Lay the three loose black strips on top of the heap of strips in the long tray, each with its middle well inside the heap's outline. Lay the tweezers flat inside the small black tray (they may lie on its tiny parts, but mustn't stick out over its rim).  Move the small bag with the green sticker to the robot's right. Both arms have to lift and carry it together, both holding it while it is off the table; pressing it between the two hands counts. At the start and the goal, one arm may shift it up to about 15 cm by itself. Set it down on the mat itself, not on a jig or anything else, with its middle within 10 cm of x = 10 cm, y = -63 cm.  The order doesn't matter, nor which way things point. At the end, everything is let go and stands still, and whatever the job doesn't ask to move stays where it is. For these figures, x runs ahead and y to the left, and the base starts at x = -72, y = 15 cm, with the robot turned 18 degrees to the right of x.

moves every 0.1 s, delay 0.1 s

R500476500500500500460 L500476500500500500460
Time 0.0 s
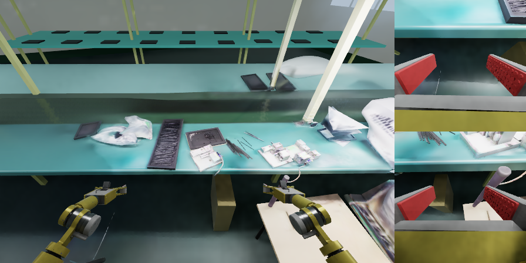C540 R602703379498569573600502501085e612643240 L395704378498569572600501501085e392643238 E500541

R500449502501500501460 L501454498500500500460
R500442503501500501460e526496514 L502445500500500500460
R499439504501501500480e532494520 L502445500500500499460
R500440504 L503444501501500499465
R500440504 L502446499500500500479
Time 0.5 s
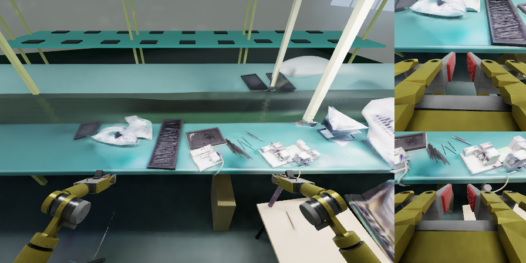C540 R602679378498570571600502501030e621642245 L395679377498569572600501502013e389642242 E500541

R499464504e516494516 L502469501
R500488503e514496505 L501494500
R501498501 L502502498
R499497502 L502502499
R499497502 L501502499
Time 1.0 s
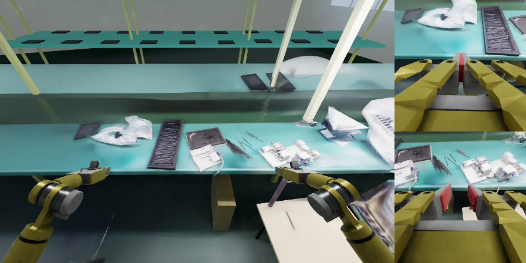C540 R603667379499569572600501501032e625640252 L395667378498568573600501502000e388642247 E500541

R500497502 L501502498
L501501499
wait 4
B505502502
B509505503
B513507504
B516508504
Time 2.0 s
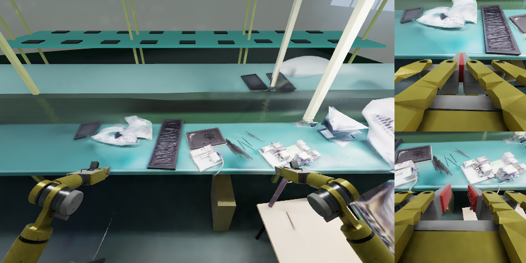C540 R602667380498569572600502501032e625640252 L395667378498569573600501502000e388642247 E500541

B517509503
B517509504
B517509504
B517509504
B517509505
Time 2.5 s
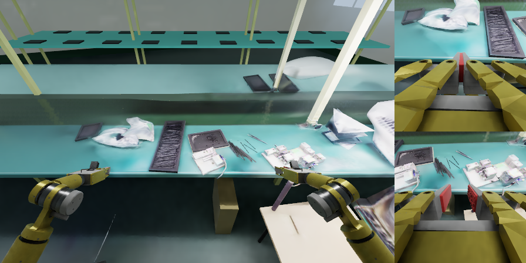C541 R601668383499569572600502500032e623641254 L394669382499569573600501501000e386643251 E500541

B517509505
B517509505
B517509505
B517509504
B517509504
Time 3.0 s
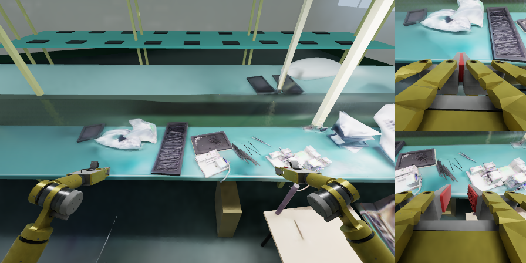C542 R598672374499569572600502500032e620645246 L391672374499569573600501501000e383647243 E500541

B517509504
B517509505
B517509505
B517509505
B517509505
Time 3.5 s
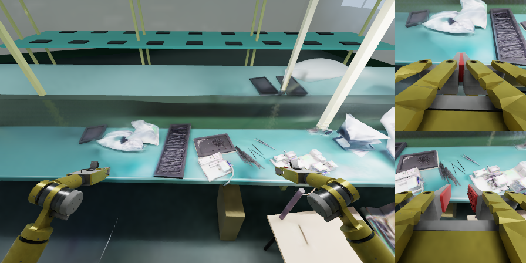C540 R598668379499569572600502500032e620641251 L391668377498569573600501501000e383643247 E500541

B517509504
B517509504
B517509504
B517509505
B517509505
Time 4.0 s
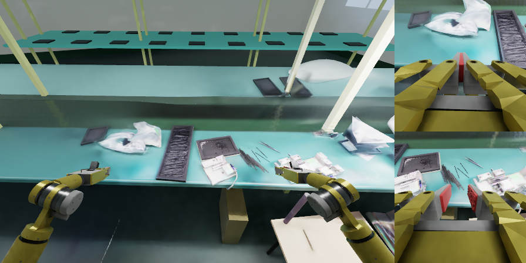C540 R600669379498569572600502501032e623642251 L393669377498569573600501502000e386644246 E500541

B517509505
B517509504
B517509504
B517510504
B517510505
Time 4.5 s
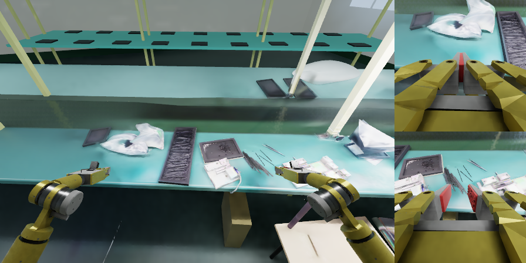C541 R596671381498569572600502501032e620644253 L389671378498569573600501502000e383646247 E500541

B517510505
B517509505
B517509505
B517509504
B517509504
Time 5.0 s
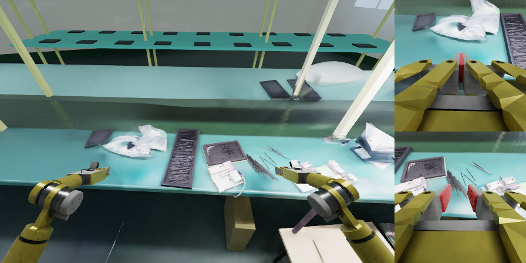C541 R599669377499569572600502500032e621642249 L392669377499569573600501501000e384644246 E500541

B517509504
B517509505
B517509505
B517509505
B517509505
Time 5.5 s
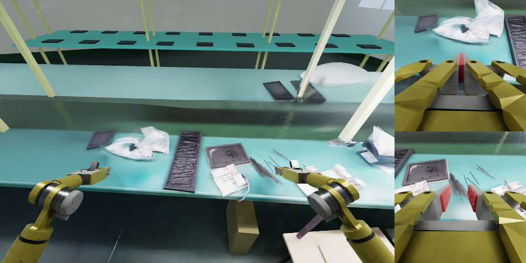C542 R598671375499569572600502500032e621645247 L391672374498569573600501501000e384647243 E500541

B517509504
B517509504
B517509504
B517509505
B517509505
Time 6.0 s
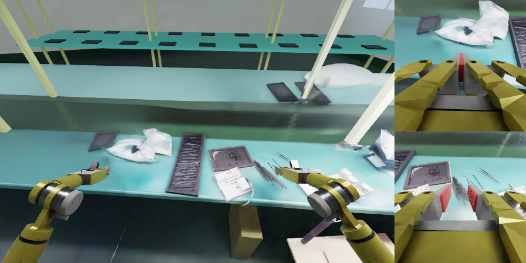C541 R598670376498569572600502501032e621643248 L391670375498569573600501501000e384645244 E500541

B517509505
B517509505
B517509504
B517509504
B517509504
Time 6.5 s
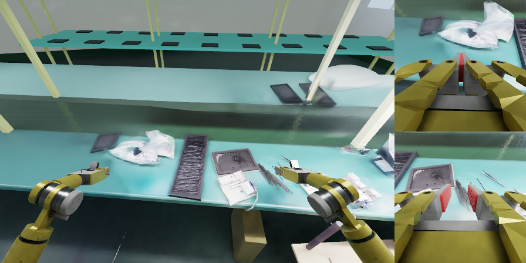C540 R600668380499569572600502500032e622641251 L393668379498569573600501501000e385643248 E500541

B517509505
B517509505
B517509505
B517509505
B517509504
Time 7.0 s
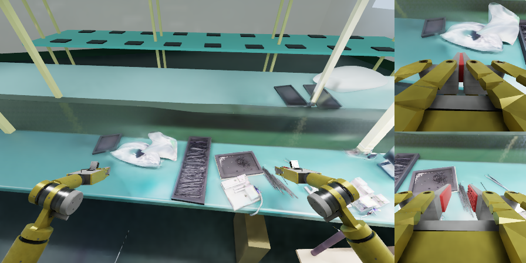C542 R602672382498569572600502501032e625645254 L395673380498569573600501502000e388647249 E500541

B517509504
B517509504
B517509505
B517509505
B517509505
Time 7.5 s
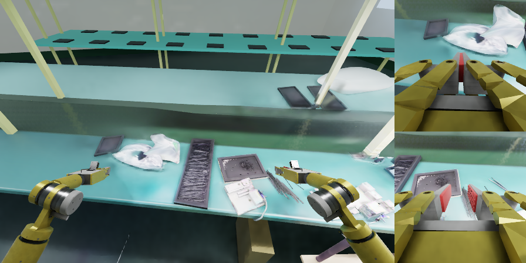C541 R602668381498569572600502501032e625641253 L395668379498569573600501502000e388643248 E500541

B517509505
B517509504
B517509504
B517509504
B517509505
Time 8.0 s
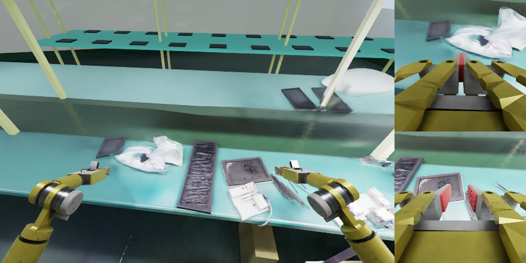C541 R597669381499569572600502499032e618642253 L390669381499569573600501500000e381644251 E500541

B517509505
B517509505
B517509505
B517509504
B517509504
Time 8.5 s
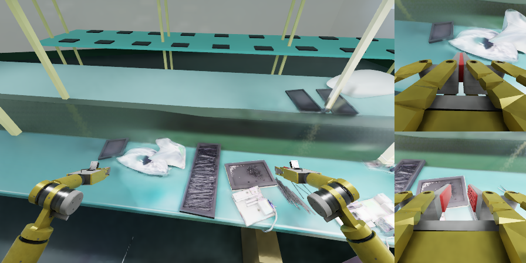C541 R599670377498569572600502501032e623643249 L392670374498569573600501502000e386645244 E500541

B517509504
B517509505
B517509505
B517509505
B517509505
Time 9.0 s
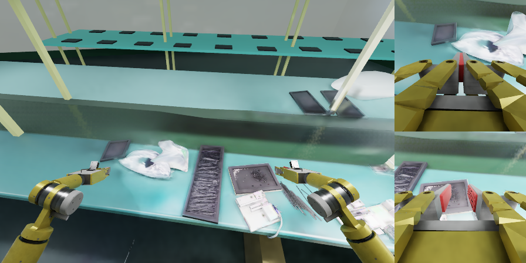C541 R599670377498569572600502501032e622643249 L392670375498569573600501502000e385645244 E500541

B518509504
B518509504
B518509504
B517509505
B517509505
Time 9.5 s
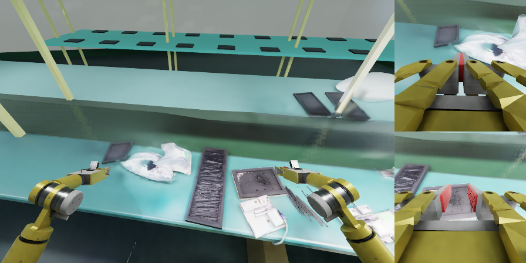C541 R603666377499569572600502500032e625639248 L396666377499569573600501501000e388641246 E500541

B517509505
B517509504
B517509504
B517509504
B517509505
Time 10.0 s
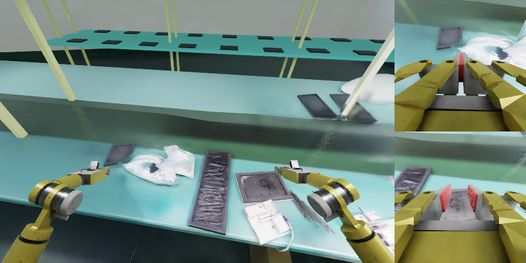C541 R598670376499569572600502500032e620643248 L391670376499569573600501501000e383645245 E500541

B517509505
B517509505
B517509505
B517509504
B517509504
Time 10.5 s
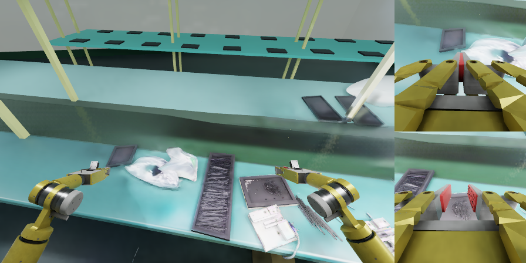C541 R603670382499569572600502500032e625643253 L396670381498569573600501501000e388645250 E500541

B517509504
B517509505
B517508505
B517508505
B517509505
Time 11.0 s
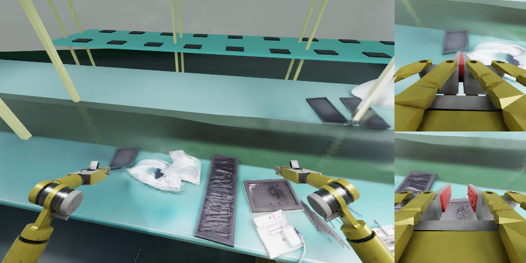C540 R603666378499569572600502500032e625639250 L396667377499569573600501501000e388641246 E500541

B517509504
B517509504
B518509504
B513507503
B509505502
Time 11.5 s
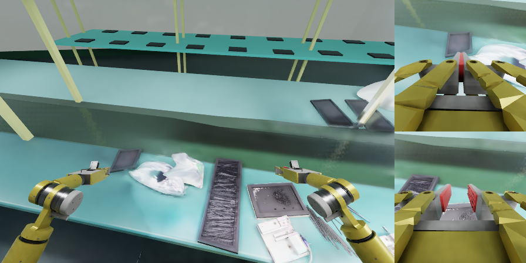C540 R602666378499569572600502500032e624639249 L395667377499569573600501501000e387641246 E500541

hold
hold
hold
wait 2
R502501500e501500499
R510503501499504502500e501499500
